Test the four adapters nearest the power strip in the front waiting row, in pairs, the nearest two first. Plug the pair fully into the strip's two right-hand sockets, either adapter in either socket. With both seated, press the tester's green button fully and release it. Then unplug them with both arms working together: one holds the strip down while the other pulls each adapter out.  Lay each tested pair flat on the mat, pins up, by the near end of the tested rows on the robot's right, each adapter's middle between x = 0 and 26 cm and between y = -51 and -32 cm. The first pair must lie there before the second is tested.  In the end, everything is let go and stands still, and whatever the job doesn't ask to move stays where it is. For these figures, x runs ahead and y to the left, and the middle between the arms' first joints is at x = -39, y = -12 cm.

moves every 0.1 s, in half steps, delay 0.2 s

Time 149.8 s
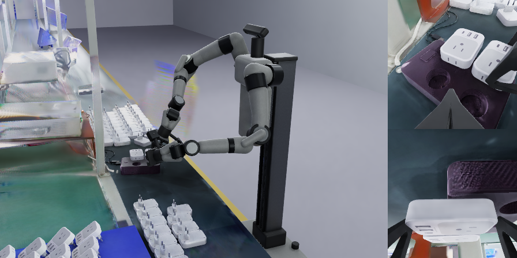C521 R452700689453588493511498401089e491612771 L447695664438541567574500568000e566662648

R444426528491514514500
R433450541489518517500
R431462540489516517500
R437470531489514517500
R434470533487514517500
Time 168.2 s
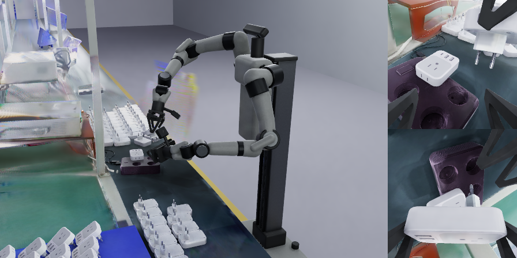C521 R453677693485591461495460409082e495596786 L456689674432519570568483571076e578669653

R502472516471508474490 L531464542540486500500
R502472516470510471490 L531466542539486500500
R499472519472510472490 L531466542539486500500
R499472519472510472490 L529466541539484500500
R501470515471508474490 L529466541539486500500
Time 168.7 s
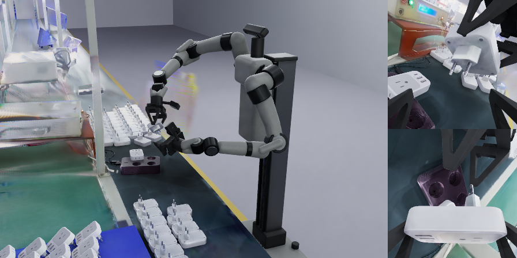C521 R456671695503580440479442422082e497599794 L463678684424495565561461569082e589676665

R498472516471508474490 L531464542540486500500e542512557
R497472518471510474490 L530464544540486500500e542508557
R498470516471510474490 L530464539539486500500
R498480512480506484490 L517476522523490500500
R496480511482506485490 L514480518521492502500
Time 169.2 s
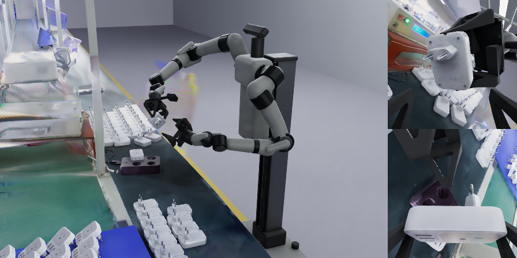C521 R458665698515561422459432439082e499603799 L470669695417475550553439559082e598680679

R498474510480506484490 L514478518521490502500
R495476513480506484490 L517472524525490503500
R492486510488504491490 L511490511515494499500e518496505
R495480509482506485490 L509492505511494500500e512496490
R498466510473508477490 L509488510509496499500
